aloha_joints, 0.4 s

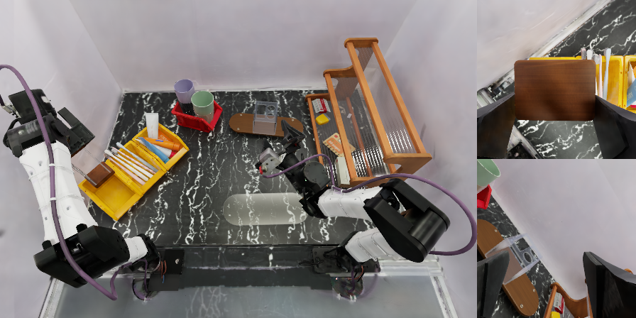R joints 40 84 23 75 6 -56, 336 -84 230, 81 54 23, 16 -59 79, 84. L joints 31 75 86 -59 -15 -16, 253 493 278, 43 55 -71, 79 -61 1, 79. Camera -123 11 849, 51 2 -86, 0 -100 -2
[0.535, 1.301, 1.501, -1.036, -0.262, -0.282, 0.87, 0.705, 1.469, 0.395, 1.309, 0.109, -0.975, 0.93]

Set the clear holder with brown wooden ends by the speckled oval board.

[0.370, 1.129, 1.518, -1.176, -0.222, -0.585, 0.42, 0.652, 1.472, 0.414, 1.328, -0.193, -1.177, 0.93]
